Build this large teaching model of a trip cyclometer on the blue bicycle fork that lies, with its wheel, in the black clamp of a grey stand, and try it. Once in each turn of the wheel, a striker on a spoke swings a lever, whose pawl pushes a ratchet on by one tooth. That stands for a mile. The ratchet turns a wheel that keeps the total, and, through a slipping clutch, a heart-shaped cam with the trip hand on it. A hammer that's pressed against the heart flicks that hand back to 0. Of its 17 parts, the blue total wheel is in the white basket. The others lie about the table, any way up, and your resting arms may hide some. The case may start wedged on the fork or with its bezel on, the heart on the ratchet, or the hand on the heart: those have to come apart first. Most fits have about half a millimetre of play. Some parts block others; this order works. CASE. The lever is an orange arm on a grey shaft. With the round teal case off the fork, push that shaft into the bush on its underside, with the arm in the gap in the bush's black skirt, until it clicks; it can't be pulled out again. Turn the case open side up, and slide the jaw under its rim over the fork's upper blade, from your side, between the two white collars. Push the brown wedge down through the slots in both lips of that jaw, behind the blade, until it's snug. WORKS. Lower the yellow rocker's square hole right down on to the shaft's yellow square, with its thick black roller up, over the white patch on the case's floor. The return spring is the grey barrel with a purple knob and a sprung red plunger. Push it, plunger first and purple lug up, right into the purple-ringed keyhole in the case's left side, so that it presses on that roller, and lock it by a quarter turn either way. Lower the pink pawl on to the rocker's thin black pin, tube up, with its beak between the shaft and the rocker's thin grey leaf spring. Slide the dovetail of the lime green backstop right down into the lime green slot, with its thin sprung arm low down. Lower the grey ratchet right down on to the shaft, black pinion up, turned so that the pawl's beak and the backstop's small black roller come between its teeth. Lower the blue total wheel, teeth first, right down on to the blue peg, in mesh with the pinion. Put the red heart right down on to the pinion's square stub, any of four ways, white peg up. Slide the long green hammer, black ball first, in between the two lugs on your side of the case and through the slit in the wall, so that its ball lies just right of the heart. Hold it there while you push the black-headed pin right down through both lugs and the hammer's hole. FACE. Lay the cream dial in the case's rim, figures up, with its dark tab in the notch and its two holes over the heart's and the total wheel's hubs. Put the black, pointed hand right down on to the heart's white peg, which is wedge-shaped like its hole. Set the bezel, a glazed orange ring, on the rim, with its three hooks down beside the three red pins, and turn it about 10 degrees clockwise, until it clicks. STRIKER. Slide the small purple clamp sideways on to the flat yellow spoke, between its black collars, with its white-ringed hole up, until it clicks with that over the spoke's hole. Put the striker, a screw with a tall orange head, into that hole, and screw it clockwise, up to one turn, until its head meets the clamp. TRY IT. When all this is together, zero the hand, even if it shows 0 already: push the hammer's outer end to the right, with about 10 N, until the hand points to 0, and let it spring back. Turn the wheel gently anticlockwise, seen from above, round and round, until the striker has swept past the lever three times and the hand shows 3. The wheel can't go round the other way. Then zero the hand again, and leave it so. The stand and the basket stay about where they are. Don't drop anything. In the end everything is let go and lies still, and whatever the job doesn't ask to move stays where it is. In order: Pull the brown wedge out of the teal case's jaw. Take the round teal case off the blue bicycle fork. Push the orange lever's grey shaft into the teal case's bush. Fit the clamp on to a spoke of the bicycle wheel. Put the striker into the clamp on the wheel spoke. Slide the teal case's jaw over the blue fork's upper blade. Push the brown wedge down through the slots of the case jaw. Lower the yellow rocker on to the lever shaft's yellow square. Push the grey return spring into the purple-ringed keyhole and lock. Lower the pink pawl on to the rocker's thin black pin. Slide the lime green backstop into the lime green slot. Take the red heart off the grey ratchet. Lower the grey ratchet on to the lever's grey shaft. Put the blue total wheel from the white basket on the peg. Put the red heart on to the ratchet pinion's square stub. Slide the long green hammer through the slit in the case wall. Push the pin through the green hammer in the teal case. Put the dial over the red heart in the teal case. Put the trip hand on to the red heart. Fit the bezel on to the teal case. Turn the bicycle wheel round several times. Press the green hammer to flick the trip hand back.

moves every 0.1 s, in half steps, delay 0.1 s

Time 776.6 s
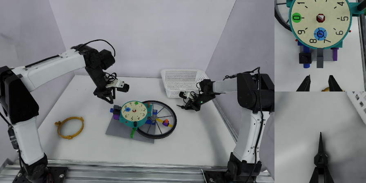C541 R584667398455587522544500590009 L473615366533594494480501402023

R497428490 L530504516502472488500
R475410486504508506492 L537506516500464483500
R456400488512516513492 L544508514499458480500
R452414491512518513492 L541506511498464482500
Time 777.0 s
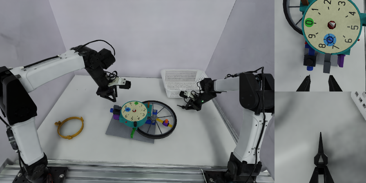C541 R583662395455587520545503589009 L477615369539592501492504400023

R440428495511526521492 L548502514498460478500
R432436511511536528492 L551498517497458475500
R447450516510532525492 L540502513497466480500
R435438525515534529492 L544498512497462475500
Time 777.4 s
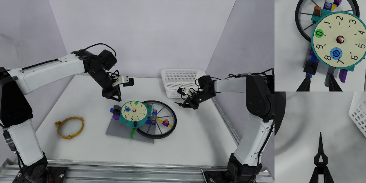C541 R574655392452584526553504585009 L482615371546588508510504401023

R431426536520540533492 L546494515494460470500
R420422536522546538492 L553490513492456465505
R411416539523548541492 L556484515491454460505
R419408540522548545492 L559478514488454457505
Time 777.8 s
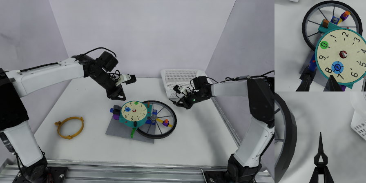C541 R563651393448577536565509576009 L487615372554583514527499404026

R426402538520548548492 L558476511487454455500
R434396528518544554492 L557470509485456454500
R433390520517540556492 L555468506484458451500
R436386512516536559492 L554464505482460451500
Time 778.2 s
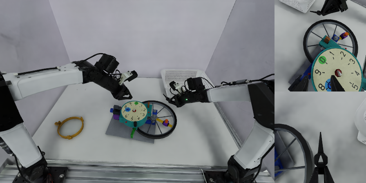C541 R550644394442567548575520563009 L494612372565573522545487411029

R436382506515532563492 L550462504481462448500
R441380499512528564492 L547458501479464447500
R442378495511526566492 L544456497477466447500
R447376488509522567492 L541452494476468444505
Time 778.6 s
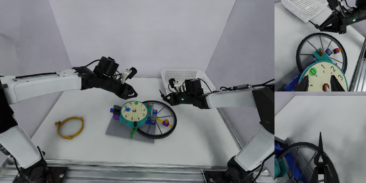C541 R540635391435552555576538553009 L500609372574561527554469422029

R449376483509518567492 L540450491476472444505
R455376477506516569492 L534448489474474443505
R459374474504514570492 L532444489472476443500
R463374467502510569492 L528444483471480442500
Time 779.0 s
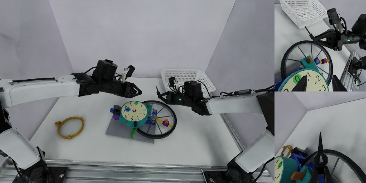C541 R531626386427537557566558547009 L504604370583547530554448434034

R468372465501508571492 L525442479471482442500
R472374460499506570492 L522442476471486442500
R478376457499504570492 L519440473469488441500
R482376452497500570492 L513440471469490441500
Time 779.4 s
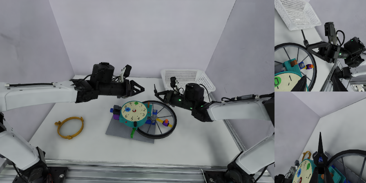C541 R524615378420518557547579541009 L507598366590530532543425449034

R487376450497498570492 L509440469466492442500
R493378446495496569492 L506438466466496442500
R496378443495494569492 L503438465466498442500
R502384443494492566492 L501452475476498455500
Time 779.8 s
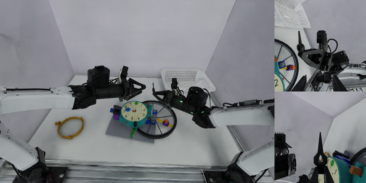C541 R521606371416504554527590535009 L509592362594516531527412462034

R507392447494492562492 L499466485484498468500
R511402455497494554492 L500476494493498480500
R505412463500496545492 L499488497496498488500
R502422471503498537492 L499494497499498491500
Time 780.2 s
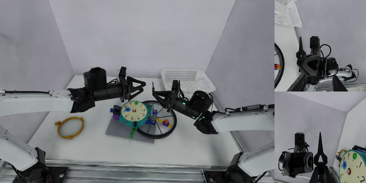C541 R519598363414490549505596529009 L509588360595506531515406470034

R502432477503500531492 L499496497500498494500
R503438482505502527492 L499498497502498494500
R503444486506504524492
R505446487507504522492
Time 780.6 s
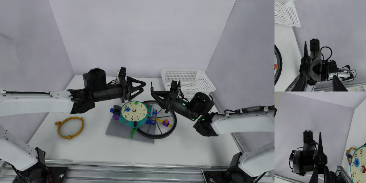C541 R517594359413484547496596526009 L509587359595504530513405471034

R504448489507504522492
R504450491507504522492
R507452494507504520492
R510456497506504517492
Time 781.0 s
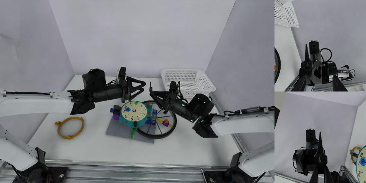C541 R516592357414481547492596525009 L509587359595502530512405470034

R512460502507506515492
R512462502508504514492
R512462502508504514492
R510462502508504514492
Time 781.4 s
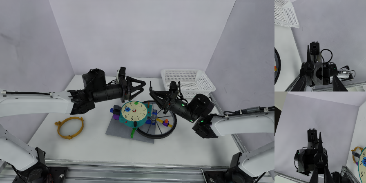C541 R516592357414480547491596525009 L509587359595502531512405470034

R510466502507504511492
R508472501505504508492
R506480500504502506492
R504484500
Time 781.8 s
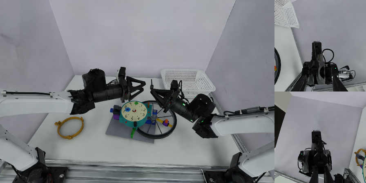C541 R517589357416476548488595527009 L509587359595502531512405470034

R503488499
R503490499
R503492499
R500494500
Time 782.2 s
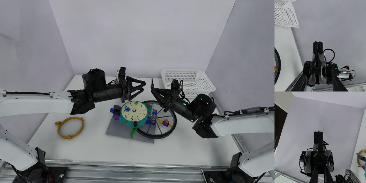C541 R517588357416474548487595528009 L509587359595502531512405470034

hold
R497504501
R497504501
R497504501
R497504501
R497504501
R497504501
R497504501
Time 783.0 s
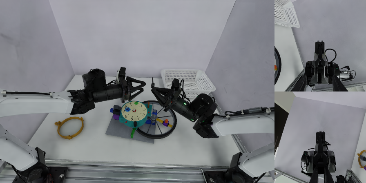C541 R517586357416473547486595529009 L509587359595502531512405470034

R497506501
R497506501
R497506501
R497506501
R497506501 L516498504
R497504501 L529496509
R497504501 L538494512502498501500
R499504502 L539494517
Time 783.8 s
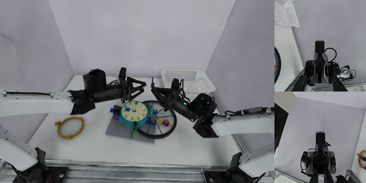C541 R517587357416473548486595529009 L510587359595503530512405470034

L533492519
L529490519
L529488519
L530490518
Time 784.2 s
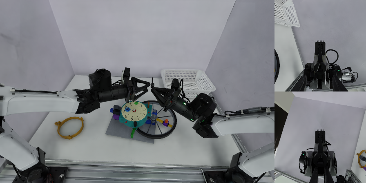C541 R517587357416474548486595528009 L514588360595504531513405471034

L529492515
L529492515
L524490515
L520490514
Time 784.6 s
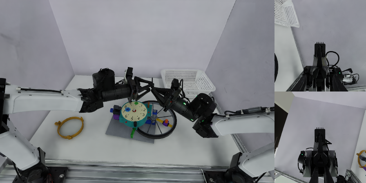C541 R517587357416474548486595528009 L517588361595504531513405471034

L515490512
L513490511
L511492511
L511490511
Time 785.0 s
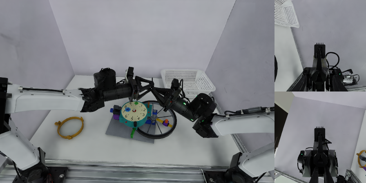C541 R517587357416474548486595528009 L518588361595503531513405471034

L510494508
L507496505
hold
hold
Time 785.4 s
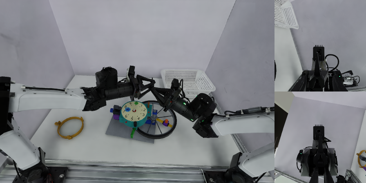C541 R517587357416474548486595528009 L519587362595503532513406470034

hold
L500500500500500500465
L500500500500500500465
R498504499 L500496500501500498480
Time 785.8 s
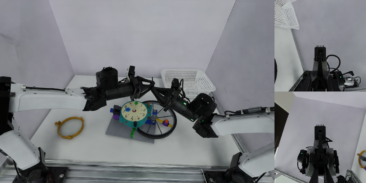C541 R517586357416473547486595529009 L519587363595504532514406470020

R498504499 L501496498501502498481
R500504500 L501496498501502498481
R500504500 L501496498
L500496500
R500504500 L500496500
R500504500 L500496500
L500496500
R500504500 L500496500
R500504500 L500496500
R500504500
R500504500 L500496500
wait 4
L499496497
R500504500500500500514
R500504500500500500514
R500504500500500500513
hold
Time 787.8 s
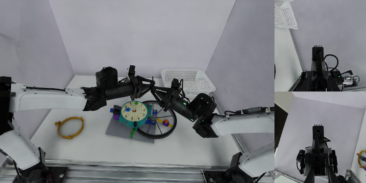C541 R517587357416474548486595528021 L519586362595502532512406469020

L497504501
L499504502
L499504502
R514504492 L499504502
R525508486 L499504502
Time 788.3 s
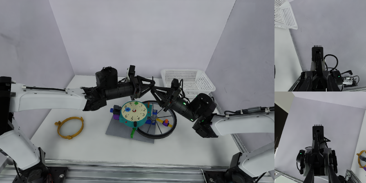C541 R517587357416473548486595529022 L519586362595502531512406469020

R532510482500502500500 L499504502
R529504485
R526494488 L497496501
R525482490 L497496501
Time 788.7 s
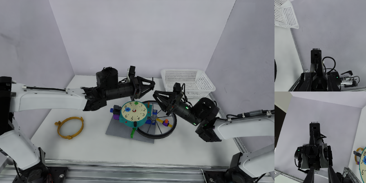C541 R520591355416476548488596527022 L519587362595503531513406470020

R527484491
R528484489
R525484490
R526482488
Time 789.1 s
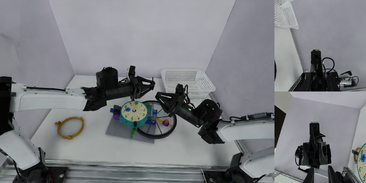C541 R522592354416476549488596527022 L519587362595503531513406470020

R521480491
R517480494
R510480495
R510482497
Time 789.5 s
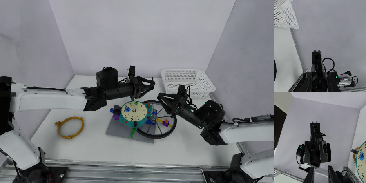C541 R524592353416476549488595527022 L519587362595503531513406470020

R510480497
R510480497
R508482497
R505488498
hold
